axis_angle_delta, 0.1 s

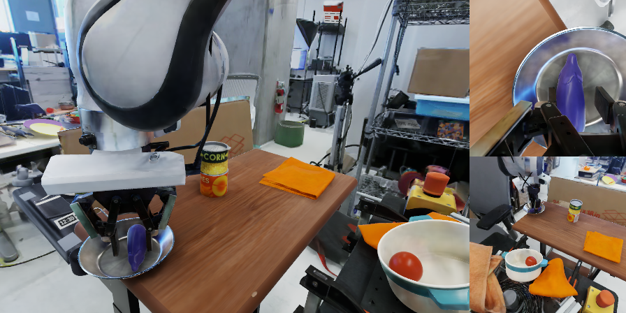R 585 270 21, 0 1 -100, 54 84 0, 44. Camera 261 417 303, 60 -71 -36, -75 -66 5

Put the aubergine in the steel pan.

position: -0.1 -0.2 0.3; rotation: -0.56 0.82 -0.12 0.5
